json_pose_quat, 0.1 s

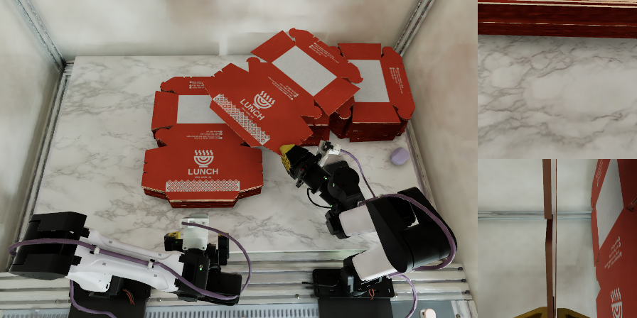R 307 -130 165, 72 69 0, 0 0 -100, 1. L 99 83 104, 74 0 -67, 0 -100 0, 93. Camera -136 0 967, 46 -1 -89, 0 -100 2
{"right": {"position": [0.307, -0.130, 0.165], "rotation": [0.650, -0.650, 0.280, -0.278], "gripper": 0.001}, "left": {"position": [0.099, 0.083, 0.104], "rotation": [0.001, 0.913, 0.001, 0.407], "gripper": 0.093}}

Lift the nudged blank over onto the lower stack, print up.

{"right": {"position": [0.281, -0.111, 0.167], "rotation": [0.681, -0.679, 0.188, -0.201], "gripper": 0.000}, "left": {"position": [0.099, 0.083, 0.105]}}
